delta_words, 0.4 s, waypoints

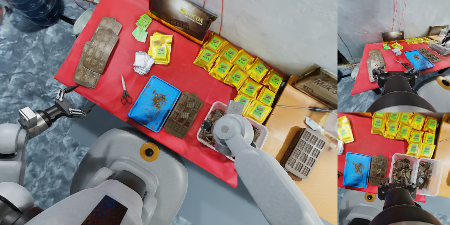R 170 780 -13, 1 100 2, 94 0 -35, 53. L -332 773 124, 58 59 56, 70 0 -72, 102. Camera 895, 0 100 7, 100 0 0

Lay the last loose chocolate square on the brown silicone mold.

R right 37 down 4 near 57 tipnear 1 cw 5 open 1
